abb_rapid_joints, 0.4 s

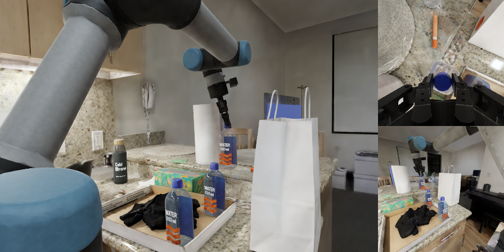R joints -172 -58 65 -103 -104 67, 719 178 318, 13 -22 -97, -86 -50 0, 29. Camera -86 -268 366, 78 62 -6, 62 -78 -3
MoveAbsJ [-171.8,-58.3,65.4,-102.9,-104.0,67.2], vmax, fine, tool0;
g_MoveTo 29.3;

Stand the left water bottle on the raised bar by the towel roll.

MoveAbsJ [-171.7,-53.9,58.7,-100.3,-104.0,67.4], vmax, fine, tool0;
g_MoveTo 0.3;
